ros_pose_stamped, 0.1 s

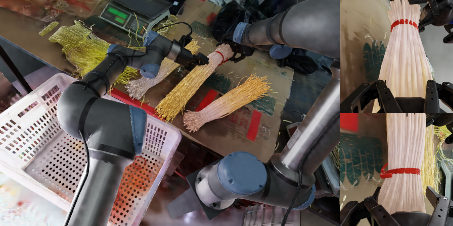R 524 -678 114, 45 45 -78, 68 40 62, 87. L 464 -559 95, -50 -80 -33, -46 -8 88, 61. Camera 9 1 690, 42 -38 -83, -46 -87 17
right_pose: {position: {x: 0.5243, y: -0.6777, z: 0.1143}, orientation: {x: 0.444, y: 0.831, z: 0.321, w: 0.097}}
right_gripper: {position: 0.0869}
left_pose: {position: {x: 0.4642, y: -0.5587, z: 0.0951}, orientation: {x: 0.731, y: -0.363, z: -0.059, w: 0.575}}
left_gripper: {position: 0.0607}

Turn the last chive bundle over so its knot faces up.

right_pose: {position: {x: 0.5250, y: -0.6765, z: 0.1131}, orientation: {x: 0.443, y: 0.832, z: 0.319, w: 0.098}}
right_gripper: {position: 0.0459}
left_pose: {position: {x: 0.4641, y: -0.5587, z: 0.0954}, orientation: {x: 0.731, y: -0.364, z: -0.059, w: 0.575}}
left_gripper: {position: 0.0233}
